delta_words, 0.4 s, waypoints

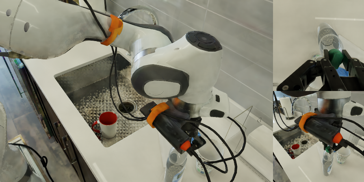R 122 574 385, 0 100 0, -59 -1 81, 29. Camera 798, 0 68 73, 100 0 0

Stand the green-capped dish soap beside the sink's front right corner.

R left 2 up 29 close 29
